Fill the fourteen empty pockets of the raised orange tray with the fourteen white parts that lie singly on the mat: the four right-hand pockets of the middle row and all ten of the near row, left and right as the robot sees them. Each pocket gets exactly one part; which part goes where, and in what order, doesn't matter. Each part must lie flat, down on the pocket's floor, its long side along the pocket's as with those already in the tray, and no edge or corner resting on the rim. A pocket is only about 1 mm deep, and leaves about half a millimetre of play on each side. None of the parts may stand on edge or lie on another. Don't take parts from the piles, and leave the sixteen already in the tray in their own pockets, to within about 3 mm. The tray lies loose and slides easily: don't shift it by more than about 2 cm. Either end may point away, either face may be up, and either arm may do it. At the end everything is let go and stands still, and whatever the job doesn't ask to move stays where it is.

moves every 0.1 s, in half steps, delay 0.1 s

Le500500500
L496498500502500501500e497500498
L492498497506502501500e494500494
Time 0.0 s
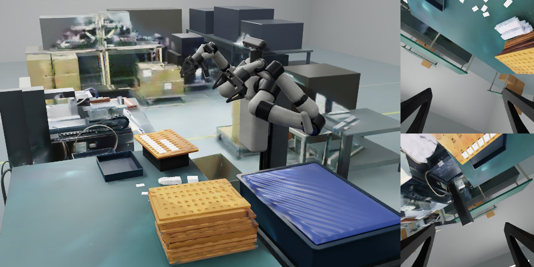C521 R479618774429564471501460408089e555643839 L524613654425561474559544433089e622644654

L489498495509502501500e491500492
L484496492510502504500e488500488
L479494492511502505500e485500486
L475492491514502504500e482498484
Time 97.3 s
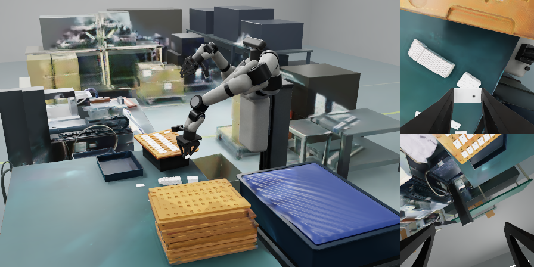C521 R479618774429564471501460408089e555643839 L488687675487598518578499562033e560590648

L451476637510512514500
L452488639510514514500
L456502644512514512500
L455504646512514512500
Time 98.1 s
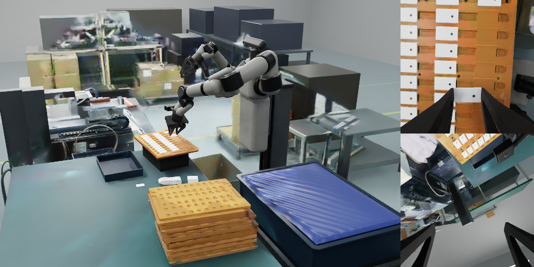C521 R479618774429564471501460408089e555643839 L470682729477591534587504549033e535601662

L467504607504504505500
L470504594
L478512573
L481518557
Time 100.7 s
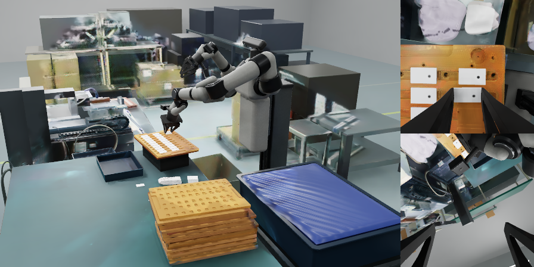C521 R479618774429564471501460408089e555643839 L462690753476590536588505547033e522613679

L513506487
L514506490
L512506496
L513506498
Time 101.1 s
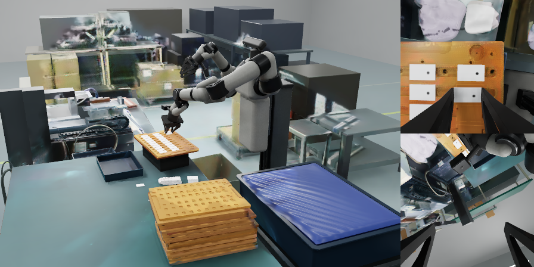C521 R479618774429564471501460408089e555643839 L463690753475590536588505547033e522613678

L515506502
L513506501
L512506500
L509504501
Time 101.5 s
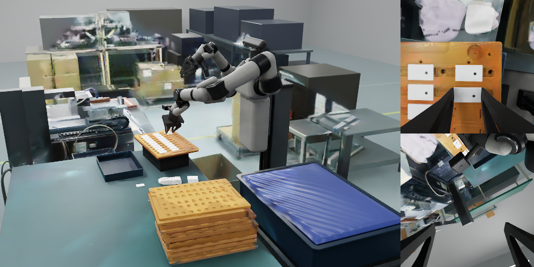C521 R479618774429564471501460408089e555643839 L464690753474590536588506547033e522613677

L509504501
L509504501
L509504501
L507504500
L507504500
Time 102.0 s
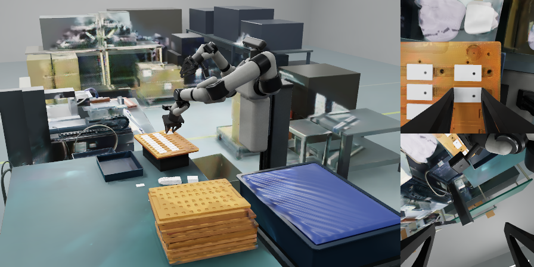C521 R479618774429564471501460408089e555643839 L464690753474590536588506547033e522613677

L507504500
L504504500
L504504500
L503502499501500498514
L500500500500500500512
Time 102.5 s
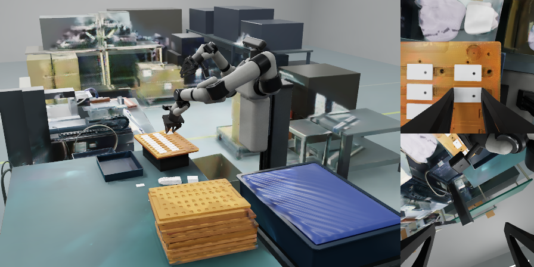C521 R479618774429564471501460408089e555643839 L464690753474589537588506547036e523613677

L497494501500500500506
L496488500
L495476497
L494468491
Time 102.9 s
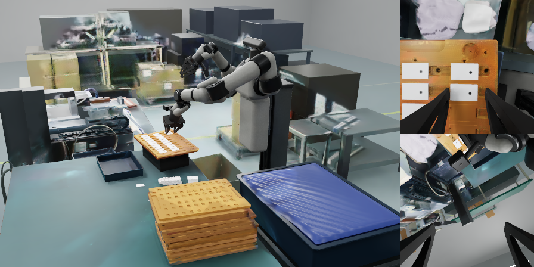C521 R479618774429564471501460408089e555643839 L466690753476590537588504547044e523613676

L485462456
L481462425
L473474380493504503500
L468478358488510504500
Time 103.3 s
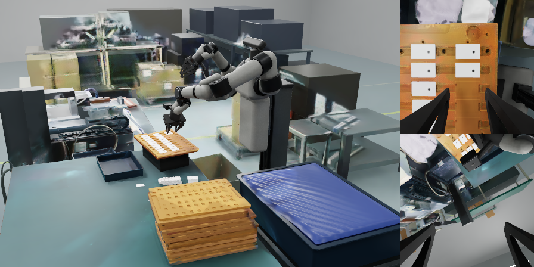C521 R479618774429564471501460408089e555643839 L466686744479591537589502546044e527607671

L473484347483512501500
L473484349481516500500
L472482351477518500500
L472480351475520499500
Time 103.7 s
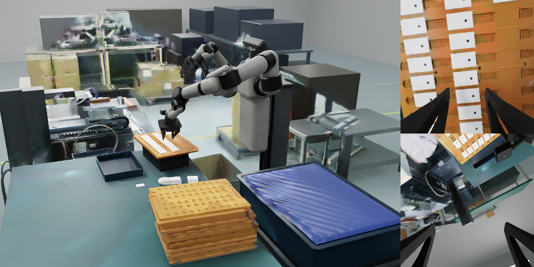C521 R479618774429564471501460408089e555643839 L464686715485595528594504535044e535598663

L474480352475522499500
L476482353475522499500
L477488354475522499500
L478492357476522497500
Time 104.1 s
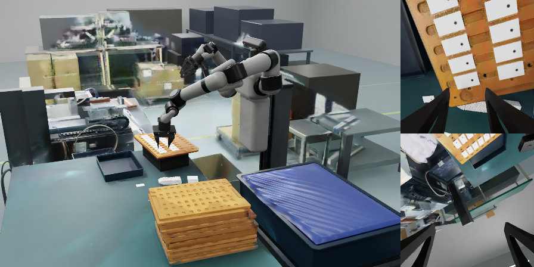C521 R479618774429564471501460408089e555643839 L461685686492599514598505518044e539592661

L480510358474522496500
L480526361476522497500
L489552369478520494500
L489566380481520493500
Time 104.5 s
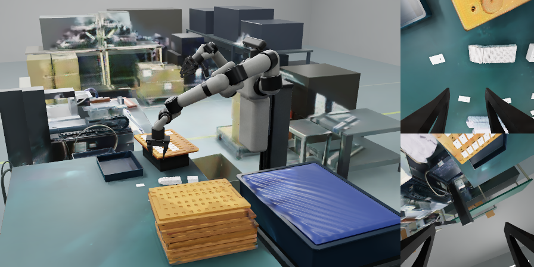C521 R479618774429564471501460408089e555643839 L457688655496600497600504502044e539596660

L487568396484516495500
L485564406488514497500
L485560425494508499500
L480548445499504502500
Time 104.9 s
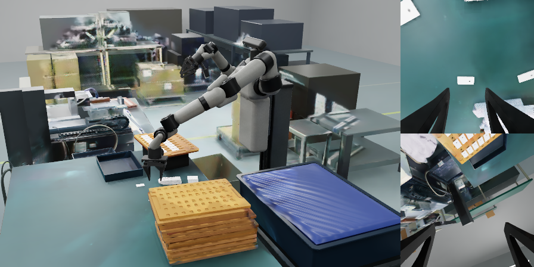C521 R479618774429564471501460408089e555643839 L457701632500599486600499492044e532609663

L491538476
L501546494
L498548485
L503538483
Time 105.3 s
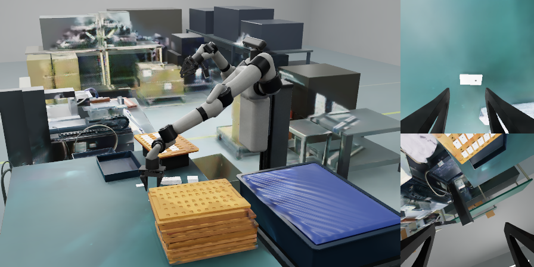C521 R479618774429564471501460408089e555643839 L453709627497599486599501489044e527618666

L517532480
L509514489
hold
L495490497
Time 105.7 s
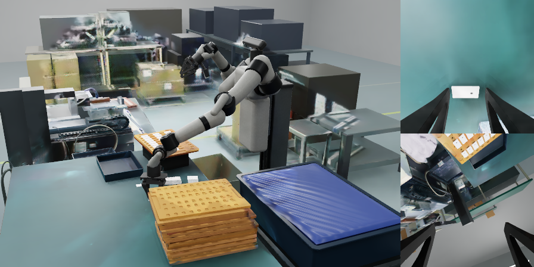C521 R479618774429564471501460408089e555643839 L456715625499599487599499490044e530625661

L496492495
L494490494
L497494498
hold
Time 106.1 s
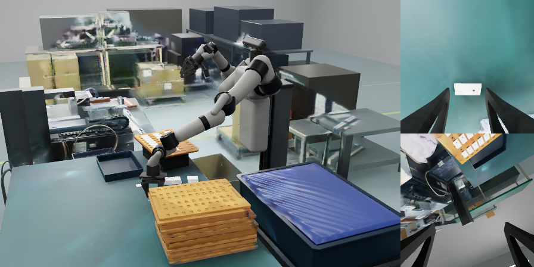C521 R479618774429564471501460408089e555643839 L455714624498599487599500490044e530624661

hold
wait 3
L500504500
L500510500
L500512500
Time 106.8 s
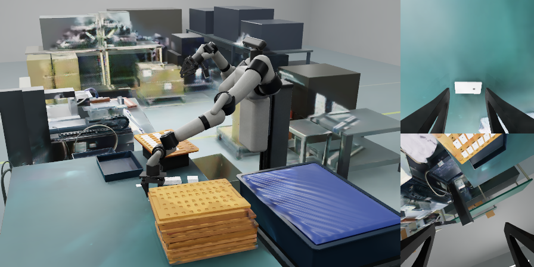C521 R479618774429564471501460408089e555643839 L455714624498599486599500490044e530624661

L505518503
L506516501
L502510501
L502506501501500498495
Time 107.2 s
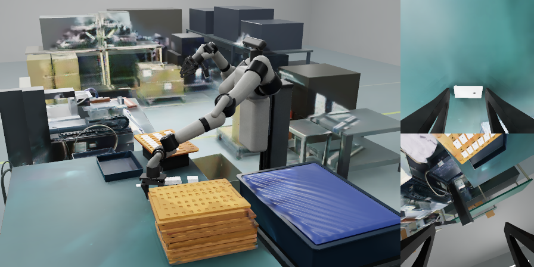C521 R479618774429564471501460408089e555643839 L455716624498599486599501490044e530626661

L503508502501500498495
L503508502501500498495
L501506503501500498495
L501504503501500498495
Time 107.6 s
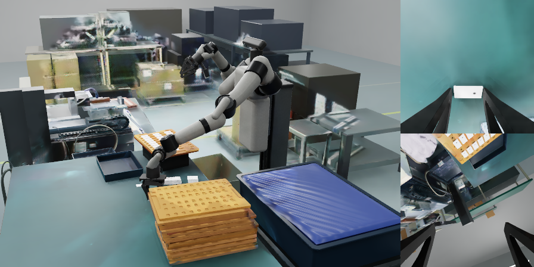C521 R479618774429564471501460408089e555643839 L455716623499599486600500491037e530627660

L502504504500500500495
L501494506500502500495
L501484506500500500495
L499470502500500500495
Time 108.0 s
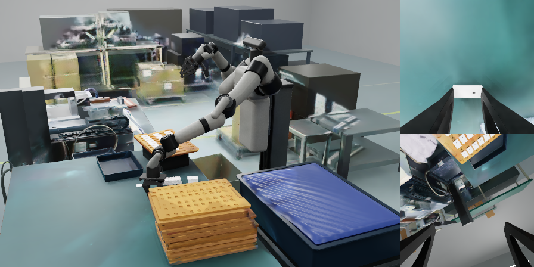C521 R479618774429564471501460408089e555643839 L456716625500599486599498489033e530626661

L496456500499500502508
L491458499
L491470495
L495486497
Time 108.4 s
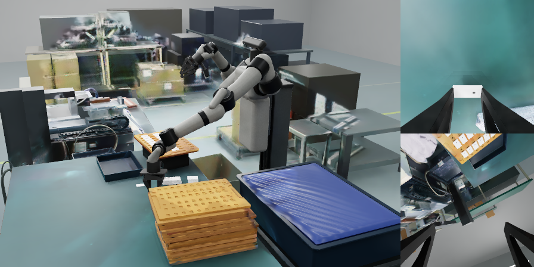C521 R479618774429564471501460408089e555643839 L456709626501599486599498489033e529620663

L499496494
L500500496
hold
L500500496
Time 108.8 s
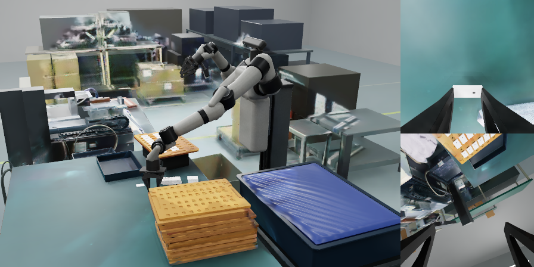C521 R479618774429564471501460408089e555643839 L456709626500599486599498488033e529619663

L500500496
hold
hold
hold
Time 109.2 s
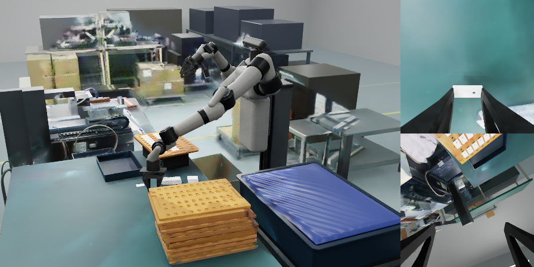C521 R479618774429564471501460408089e555643839 L456710626500599486599498489033e529619663

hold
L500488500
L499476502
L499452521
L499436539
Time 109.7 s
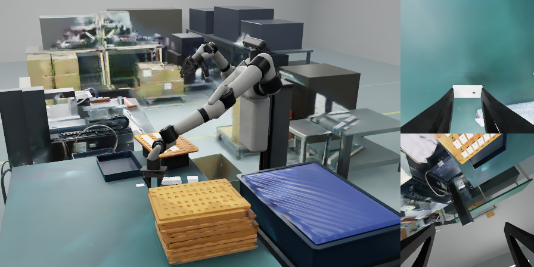C521 R479618774429564471501460408089e555643839 L457708627501599487599498490033e530616663

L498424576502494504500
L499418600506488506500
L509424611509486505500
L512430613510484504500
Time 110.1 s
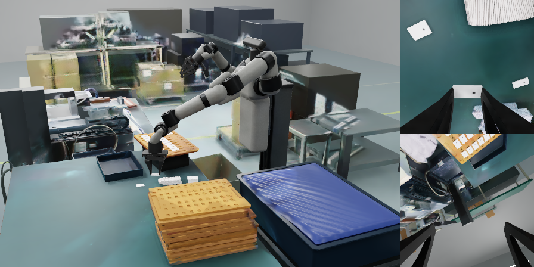C521 R479618774429564471501460408089e555643839 L457694644499599490600501496033e536603660

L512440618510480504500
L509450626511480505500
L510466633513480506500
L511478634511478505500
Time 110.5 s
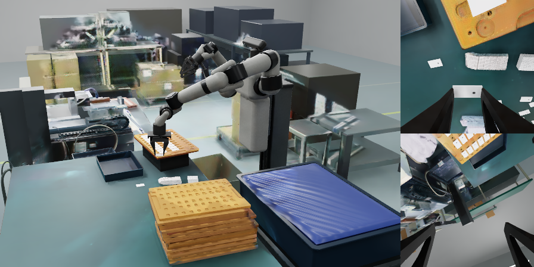C521 R479618774429564471501460408089e555643839 L459683668497600497599504512033e539592661

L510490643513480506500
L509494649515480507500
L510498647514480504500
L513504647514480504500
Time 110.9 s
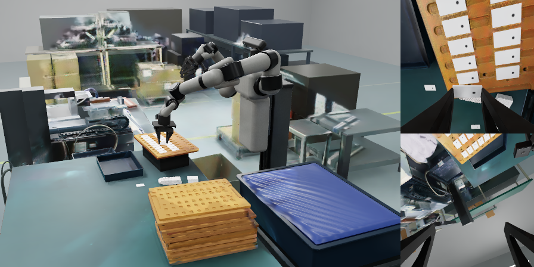C521 R479618774429564471501460408089e555643839 L461680694492600504595507531033e536592665

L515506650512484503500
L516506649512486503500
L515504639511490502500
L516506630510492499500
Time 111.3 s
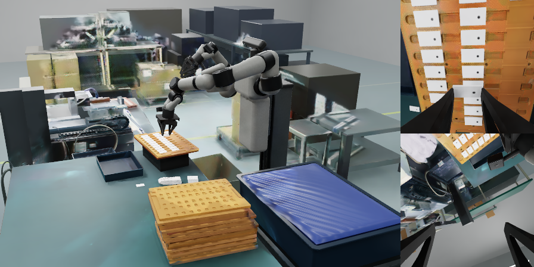C521 R479618774429564471501460408089e555643839 L463681722487599510589508544033e527600672

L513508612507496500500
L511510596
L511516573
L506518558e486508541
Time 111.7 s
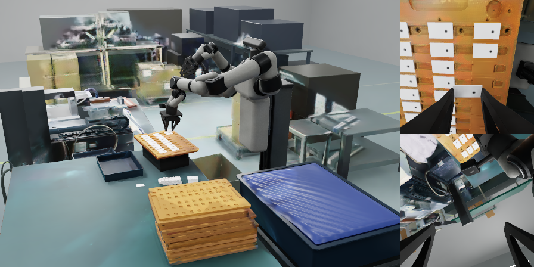C521 R479618774429564471501460408089e555643839 L465683741486598512588507547033e521609681

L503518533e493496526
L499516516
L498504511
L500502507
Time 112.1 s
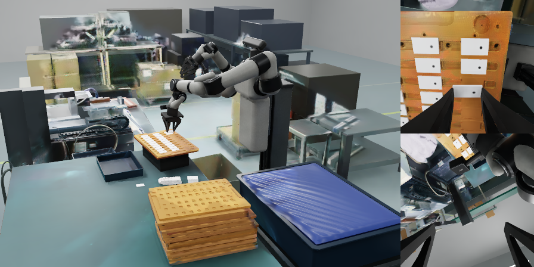C521 R479618774429564471501460408089e555643839 L466686746487598512588506548033e519610685

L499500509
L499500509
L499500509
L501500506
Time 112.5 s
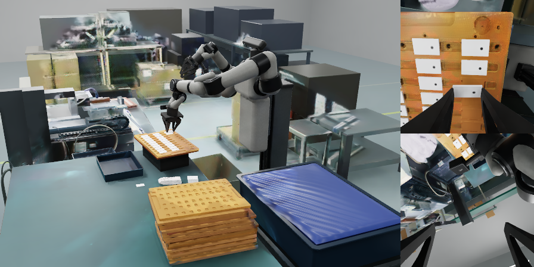C521 R479618774429564471501460408089e555643839 L465686746487598512588506547033e519610685

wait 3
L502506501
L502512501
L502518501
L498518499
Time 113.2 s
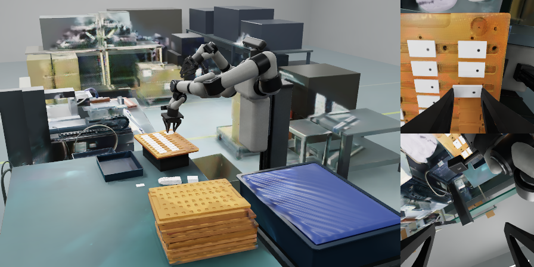C521 R479618774429564471501460408089e555643839 L466687747487598513588505547033e519611685

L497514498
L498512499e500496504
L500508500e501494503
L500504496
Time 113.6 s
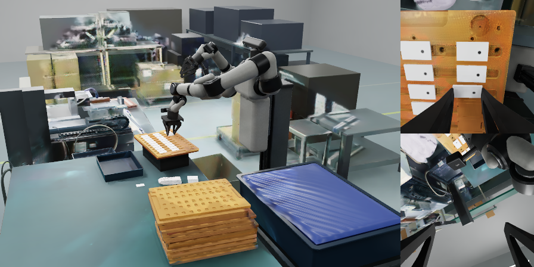C521 R479618774429564471501460408089e555643839 L466690747487598513588505547033e519612686

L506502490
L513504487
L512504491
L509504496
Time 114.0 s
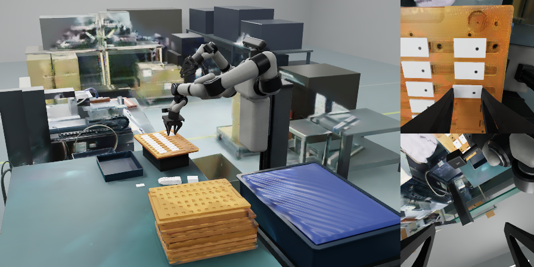C521 R479618774429564471501460408089e555643839 L467690746486598513588506547033e520611685

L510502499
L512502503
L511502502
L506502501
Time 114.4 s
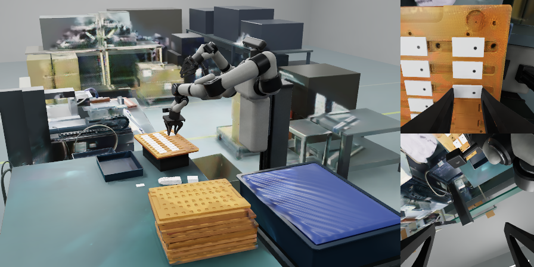C521 R479618774429564471501460408089e555643839 L467690746485598513588507547033e520612684

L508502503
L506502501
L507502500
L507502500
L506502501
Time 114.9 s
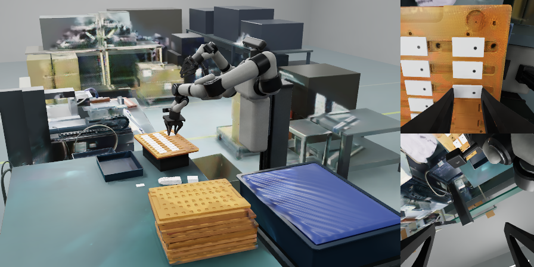C521 R479618774429564471501460408089e555643839 L467690746485598513588507547033e520612684

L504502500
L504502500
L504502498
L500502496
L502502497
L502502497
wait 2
